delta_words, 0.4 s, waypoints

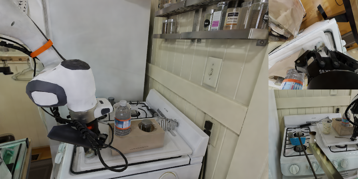R -139 410 456, 4 98 17, -97 -1 24, 37. Camera 492, 2 32 95, 100 -6 0

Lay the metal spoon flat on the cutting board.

R right 1 tipaway 0 open 16
